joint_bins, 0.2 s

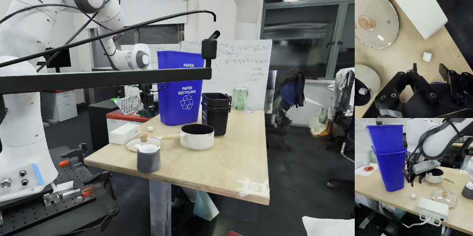R joints 4 27 19 -110 -19 135 43, 586 220 130, 3 -7 -100, 16 98 -7, 55. Camera -32 -777 434, 61 74 -29, 77 -64 1

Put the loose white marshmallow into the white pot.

135 140 118 131 137 137 134 157
